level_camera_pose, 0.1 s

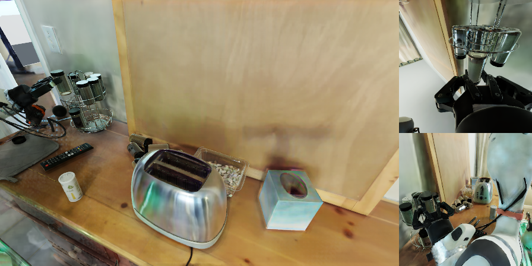R -534 287 741, 83 -39 39, -41 3 91, 42. Camera 536, 3 57 82, 100 -5 0
R367572435583461539459503591042

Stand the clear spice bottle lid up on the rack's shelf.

R366571436582459540456501590003
